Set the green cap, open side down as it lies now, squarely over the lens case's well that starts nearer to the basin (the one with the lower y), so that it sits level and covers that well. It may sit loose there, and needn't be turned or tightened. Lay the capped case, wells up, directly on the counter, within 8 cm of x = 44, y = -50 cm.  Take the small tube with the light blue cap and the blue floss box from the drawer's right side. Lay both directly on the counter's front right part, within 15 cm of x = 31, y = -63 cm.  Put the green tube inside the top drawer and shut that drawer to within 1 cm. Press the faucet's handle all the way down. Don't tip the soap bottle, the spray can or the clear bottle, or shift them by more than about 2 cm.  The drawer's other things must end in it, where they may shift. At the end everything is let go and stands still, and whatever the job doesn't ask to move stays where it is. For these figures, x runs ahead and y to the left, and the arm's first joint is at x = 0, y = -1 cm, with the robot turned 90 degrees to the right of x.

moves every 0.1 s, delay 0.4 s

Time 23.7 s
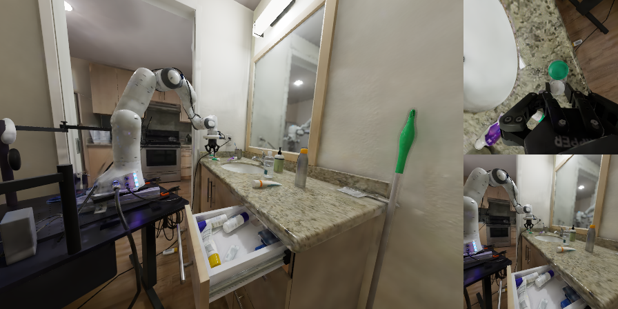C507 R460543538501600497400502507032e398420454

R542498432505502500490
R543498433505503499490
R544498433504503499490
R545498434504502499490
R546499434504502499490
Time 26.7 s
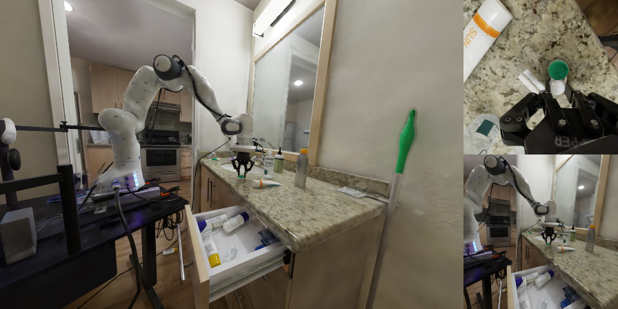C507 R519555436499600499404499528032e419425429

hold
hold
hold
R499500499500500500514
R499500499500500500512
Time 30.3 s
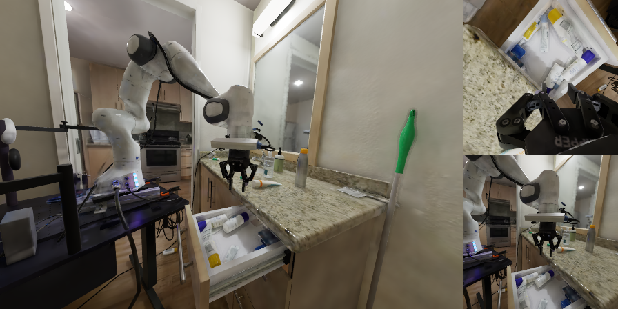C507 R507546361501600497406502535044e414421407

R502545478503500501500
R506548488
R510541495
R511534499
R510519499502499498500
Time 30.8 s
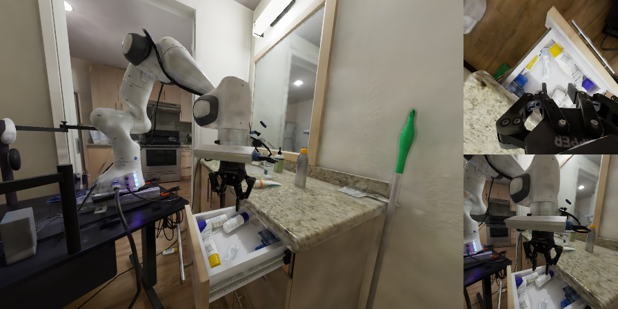C507 R501552340499600498407500537044e417426400

R509508498503499498500
R508501497503499497500
R508498498503500497500
R506498499503500498500
R506499500502500498500
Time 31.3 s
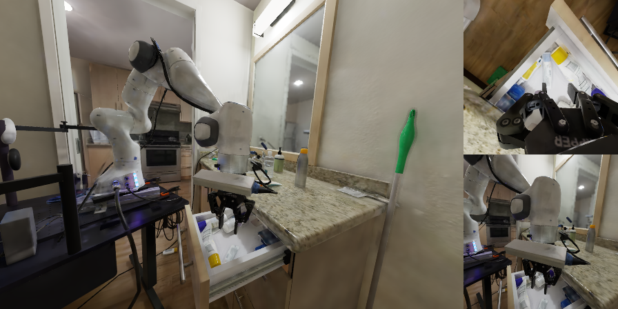C507 R501566338497600498407498536044e424433397

R504499500
R503500500
hold
hold
hold
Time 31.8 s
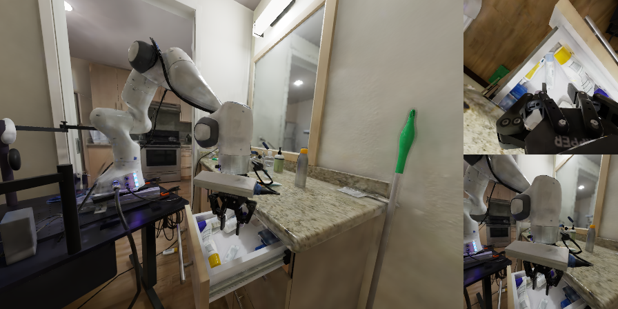C507 R503566338499600499407500536044e424434396

hold
hold
hold
hold
hold
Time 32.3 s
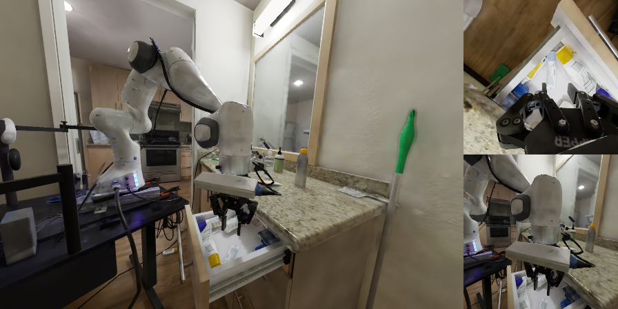C507 R504566338500600500407500536044e425434396

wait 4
R500511501500500500493
R501522501500499500493
R502532500500499500495
R504538499
R506529496
R507527495
R507523494498500497500
R507517495498500497500
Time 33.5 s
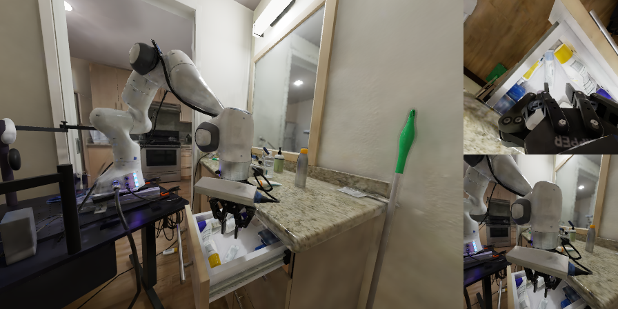C507 R502571339498600501407498536037e426436395

R506516495499500497500
R506515495499499497500
R506515495498499497500
R505512495498499497500
R505512496498500497500
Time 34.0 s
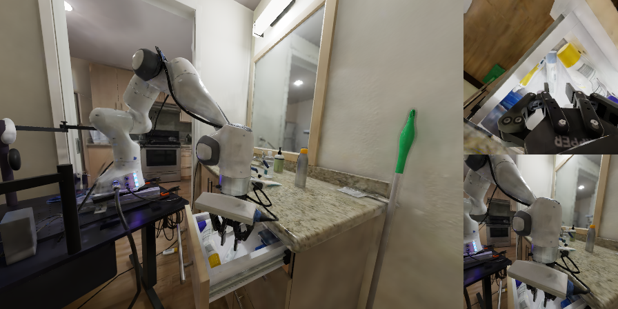C507 R503580339497600501407497536037e430441393

R505511496498500497500
R505511496498500497500
R505512496
R505511496
R505508496
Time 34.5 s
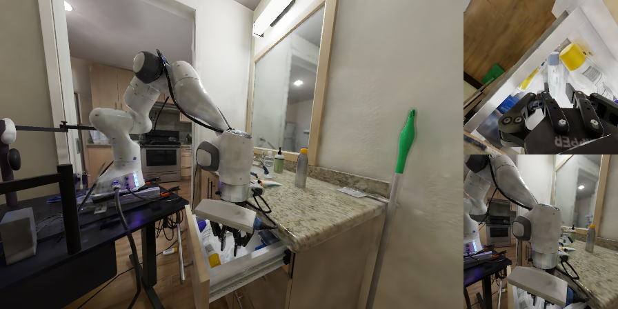C507 R503584339498600502407497535037e431444392

R505506496
R505504496
R505503496
R503502497
R502502498
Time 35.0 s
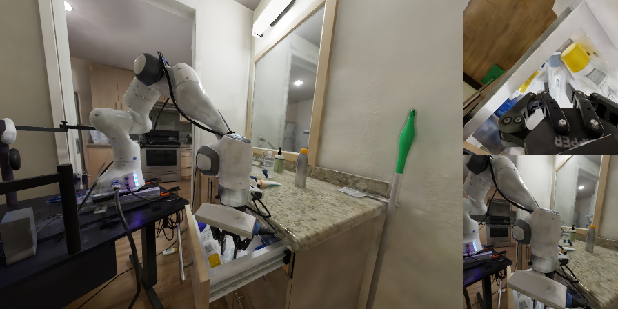C507 R503587339498600501407497536037e432446392

hold
hold
hold
hold
hold
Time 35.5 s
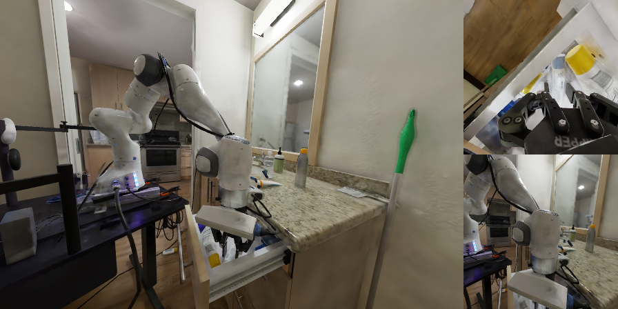C507 R504588338500600500406500535037e432446391

R499499501500500501463
R499499501500500501463
R499500501500500501466
R499500501500500501476
R499500501500500501478
R499500501500500501478
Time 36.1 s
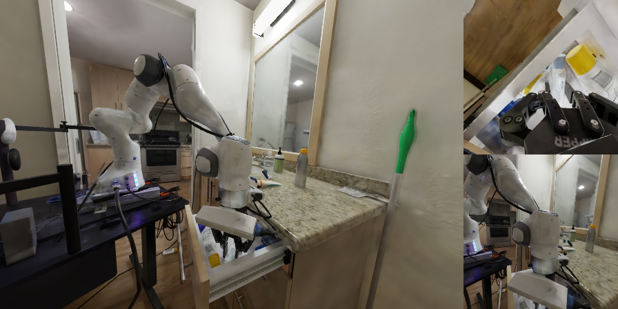C507 R504588338500600500406500535029e432447391

R499500501500500501478
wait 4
R498491501
R498482500
R498467499
R498452499500502500490
R497434499500504500490
R495422500500506500490
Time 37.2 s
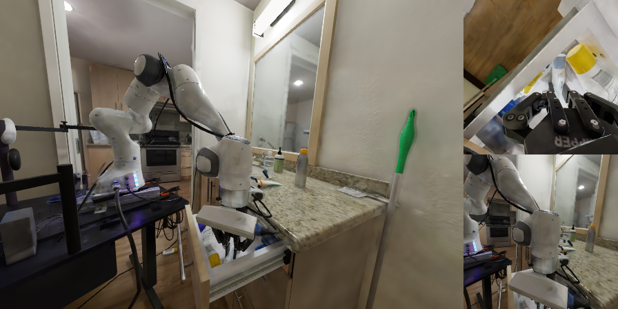C507 R504587338500600500406500535021e432446392

R492418500499507500490
R490419501499508500490
R493432508500509501490
R497444514500509501490
R510463525499509501490
